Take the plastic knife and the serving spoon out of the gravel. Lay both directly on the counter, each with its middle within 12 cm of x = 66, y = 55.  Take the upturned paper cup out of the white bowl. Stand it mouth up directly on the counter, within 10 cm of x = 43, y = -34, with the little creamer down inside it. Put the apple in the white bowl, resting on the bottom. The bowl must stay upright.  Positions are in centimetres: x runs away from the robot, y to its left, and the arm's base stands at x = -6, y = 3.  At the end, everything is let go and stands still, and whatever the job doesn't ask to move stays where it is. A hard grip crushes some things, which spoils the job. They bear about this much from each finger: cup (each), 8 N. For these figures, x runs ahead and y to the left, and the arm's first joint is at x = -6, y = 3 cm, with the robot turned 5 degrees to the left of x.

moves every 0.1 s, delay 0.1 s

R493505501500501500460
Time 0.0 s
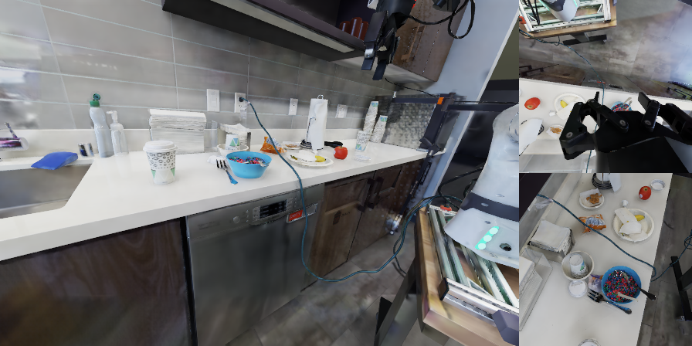C521 R569481377491600497426491433088e687421336

R486510502500502499460
R468522505500505499460
R453531508501508498461
R439541511501510497471
R430545515501511496481
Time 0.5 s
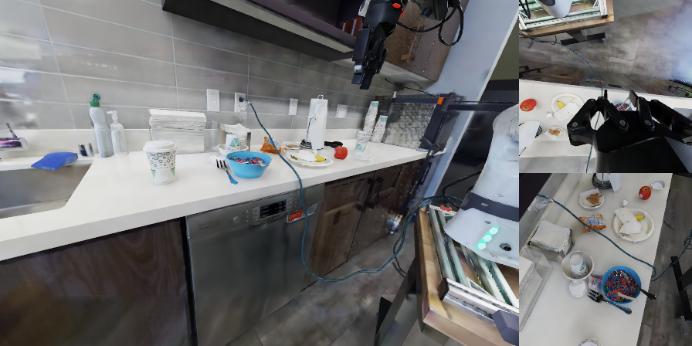C521 R560489377491600498423492437044e678419340

R425545518501512495491
R421545519500512495500
R420544519500513496500
R419544518500513496500
R420543517500512497500
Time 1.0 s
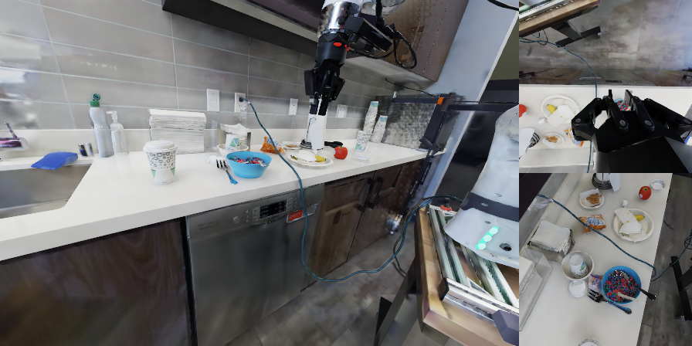C521 R536508382497600500414497448035e654418354

R421542516499511497500
R424542515499509498500
R427542514499508498500
R430542512500506499500
R433542511500505499500
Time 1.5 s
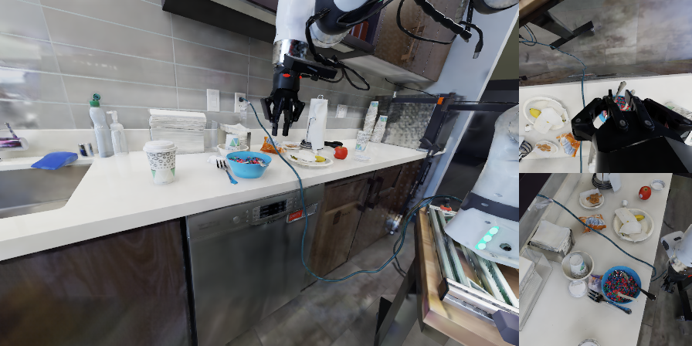C521 R513524386500600500410500457035e629426370

R439538511500504500500
R444536511500503500500
R455527511
R465519510
R477509508
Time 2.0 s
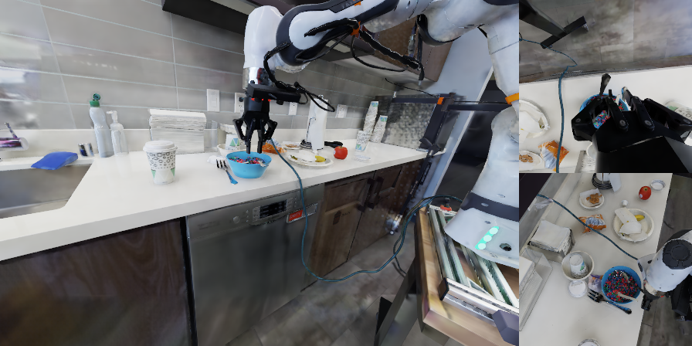C521 R497538388500600498409499458035e614438378

R486501506
R492496505
R495495505502502499500
R498496504
R500499503
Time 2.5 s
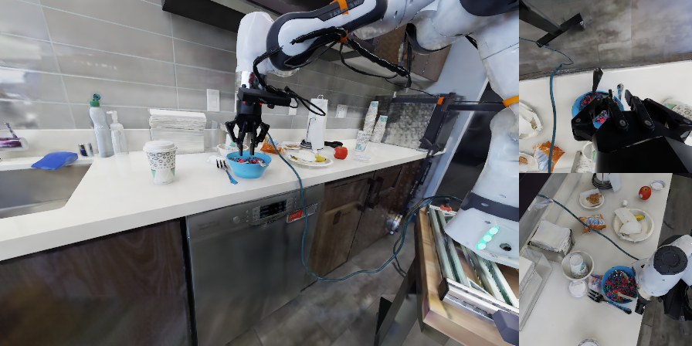C521 R493538389499600499409499459035e610442379

R501501502
R501502501
R501502500
hold
hold
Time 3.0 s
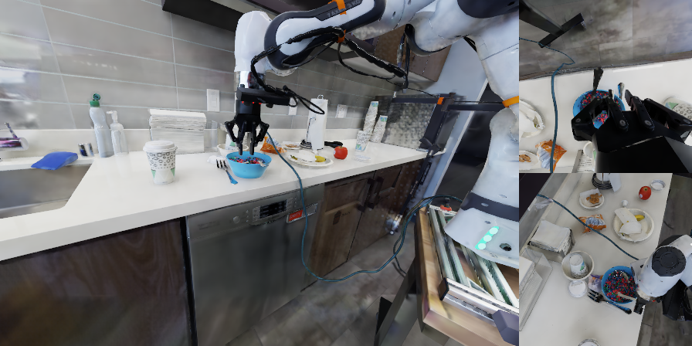C521 R493539390501600499408500460035e609443379

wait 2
R501505504
R501511509500501500500
R501518511
R500523510
R498524506
R496522503
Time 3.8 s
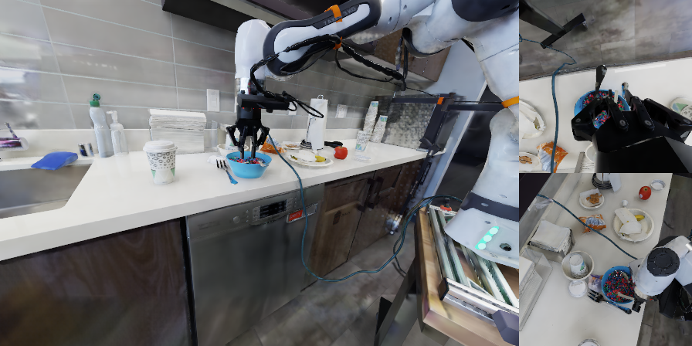C521 R494543392503600500408502461035e608444379

R495515502500500503500
R495508501500500503500
R496504501501500504500
R496501501501500504500
R496501500501500503500
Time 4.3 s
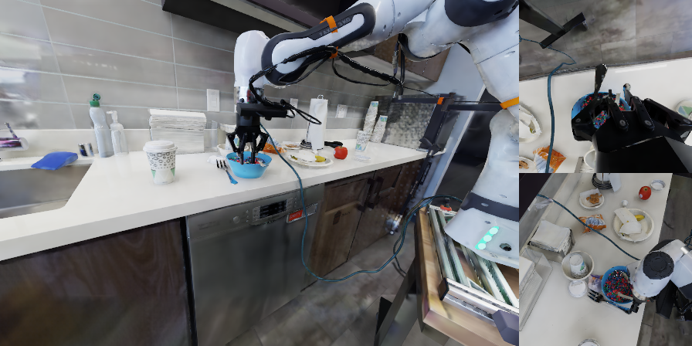C521 R494547393503600499408502461035e607446380

R498501500
R499502500500500502465
R501502500500500502465
R506498494500500501469
R512494488500500500480
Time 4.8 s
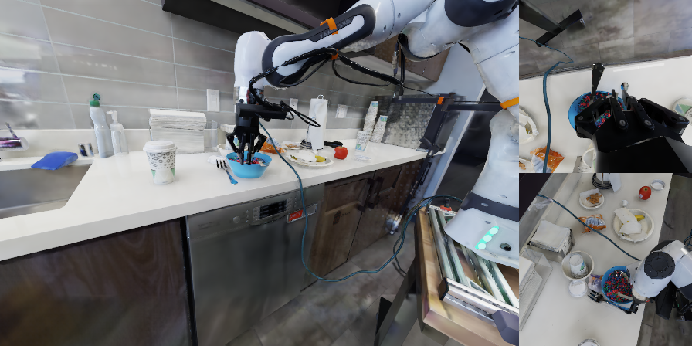C521 R492548393500600500408500461011e607445380

R518488480500500500490
R521484472500500500491
R523481464499500500491
R525478460499500500491
R524469462501501501491
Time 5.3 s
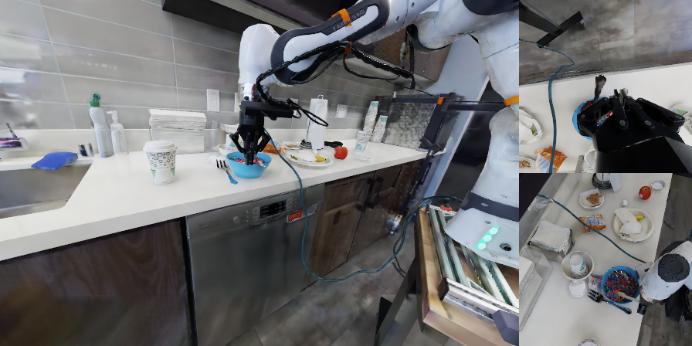C521 R497544385500600501408500461010e611440376

R523460465504501502491
R508452472509499504491
R495447477513497506491
R469470482514493507491
R448496486512490506491
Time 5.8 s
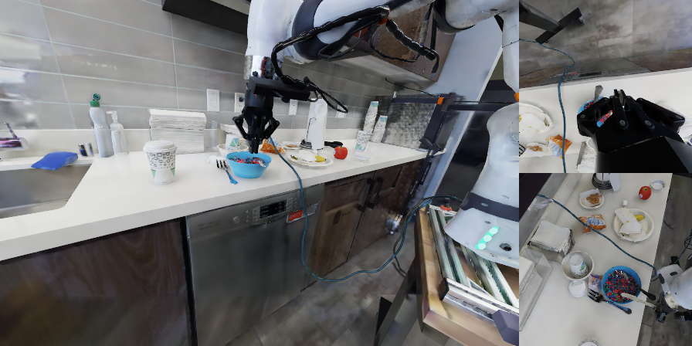C521 R497529374493599513409499458010e615435369

R431520489510488504491
R417535492508488504491
R416547496506489503491
R421553499505490503491
R437556504504492502491
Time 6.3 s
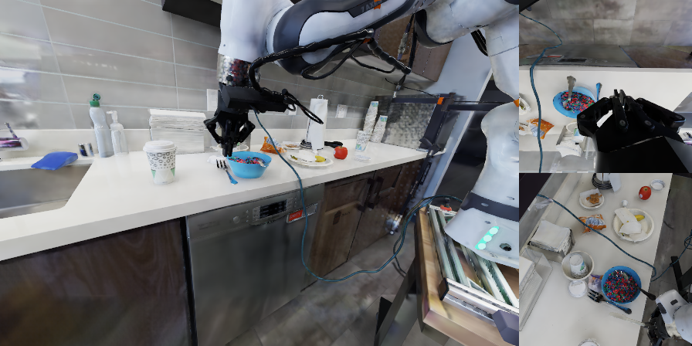C521 R478536370485596523415500447010e605444366

R450555508502494501491
R464552511501496501491
R473549512501497500491
R480538511
R484529508
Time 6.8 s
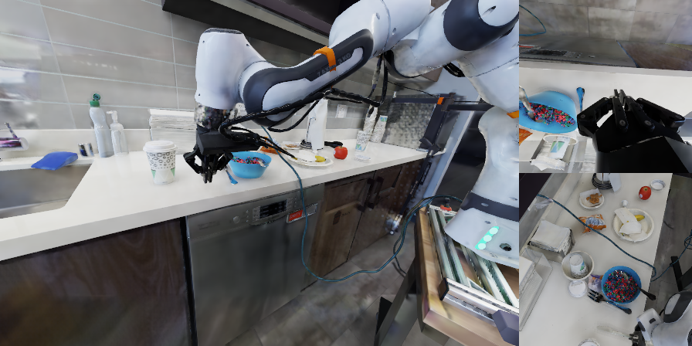C521 R466557372483595525417500444010e593461366

R486516505
R488506504
R490501503
R492499503
R493500503
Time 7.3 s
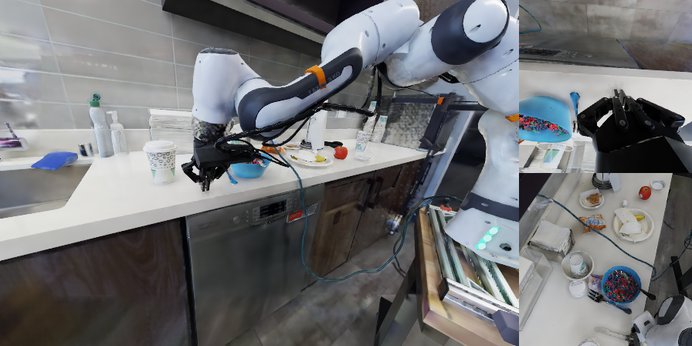C521 R463562373482595525418500443010e590467366

R495501503
R497502502
R500502501
hold
R503499500
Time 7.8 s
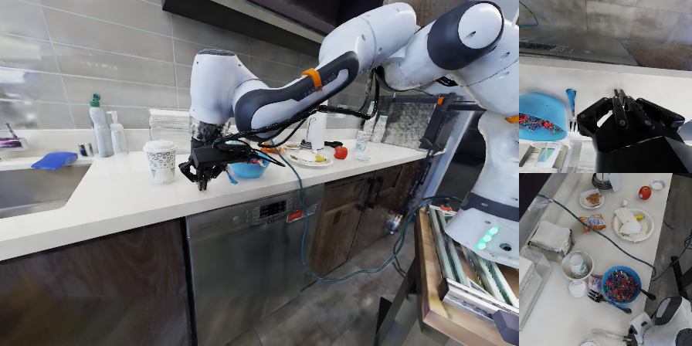C521 R461563373481595525419500441010e589469366

R503498500
R503498500
R502499499
R502499499
R502499499
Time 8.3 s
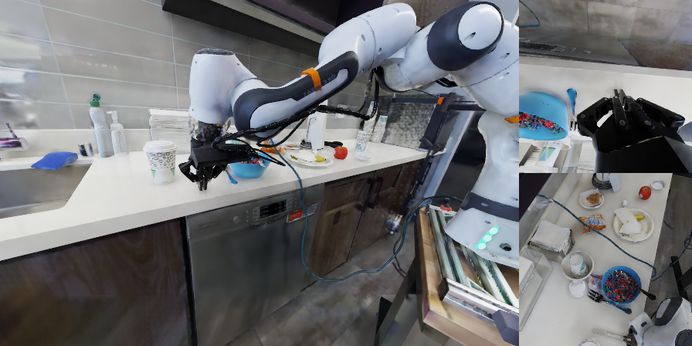C521 R462563373482595526419501442010e589469365

R502499499
R502499499
R502499499
hold
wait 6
R502501500
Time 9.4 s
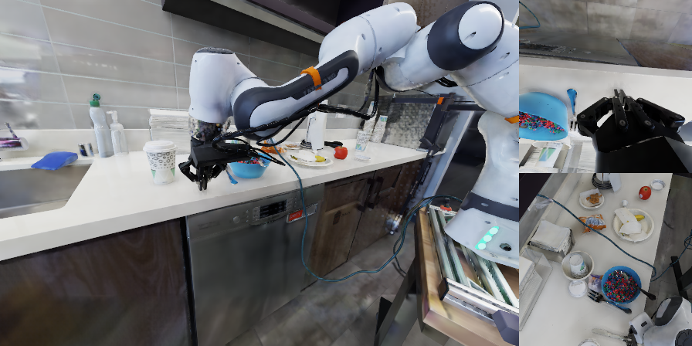C521 R462563373482595525419500442010e589469365

R502501500
hold
hold
hold
hold
hold
